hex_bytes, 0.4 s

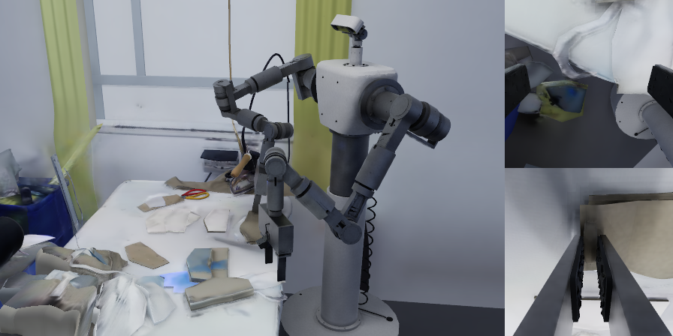R 13 825 1804, -18 98 -1, 1 0 -100, 8. L 66 785 1296, 1 100 0, -31 1 95, 94. Camera 872, 0 34 94, 100 0 0

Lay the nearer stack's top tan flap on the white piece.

7D585376A800800800FFF800800800800800800012
